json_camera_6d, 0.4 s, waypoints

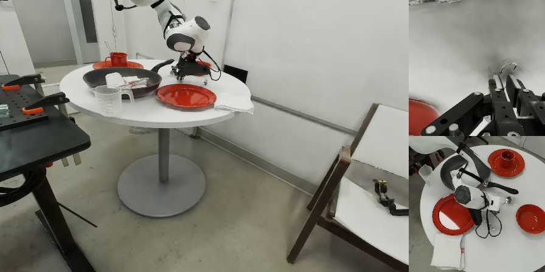R -130 -306 1077, -36 40 84, -88 16 -45, 12. Camera 340, 11 -84 -53
{"arm": {"position": [-0.130, -0.306, 1.077], "rotation": [0.311, 0.903, -0.298, -0.882, 0.157, -0.445], "gripper": 0.012}}

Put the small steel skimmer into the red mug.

{"arm": {"position": [-0.113, -0.377, 1.007], "rotation": [0.280, 0.906, -0.317, -0.892, 0.124, -0.434], "gripper": 0.000}}
